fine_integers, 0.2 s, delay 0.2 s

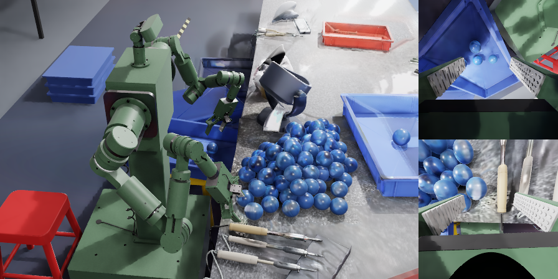R 396 -369 91, 39 28 -88, -9 -94 -34, 85. L 235 400 -118, -35 8 -93, -68 -70 20, 84. Camera 410 -1499 1141, -9 82 -56, 99 10 0
39587,-36911,9133,-27560,2188,-5446,8520,23492,40002,-11803,27880,-11835,-5575,8423

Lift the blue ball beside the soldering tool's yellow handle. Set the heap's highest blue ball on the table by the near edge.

40834,-35101,9064,-25883,6834,-4237,8520,25605,30670,-3010,26435,-12489,-3091,8520
